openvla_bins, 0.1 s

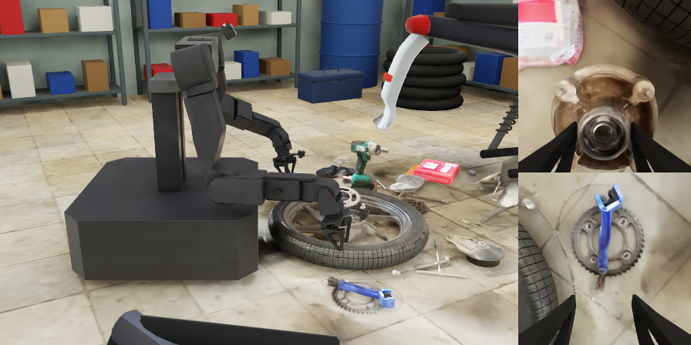R 252 214 1563, 29 93 21, -41 32 -85, 54. L 130 11 2329, 20 97 13, -54 22 -81, 51. Base. Camera 908, 0 -94 -34

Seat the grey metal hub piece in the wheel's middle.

128 128 128 128 128 128 139 137 112 115 129 129 125 27 128 128 128
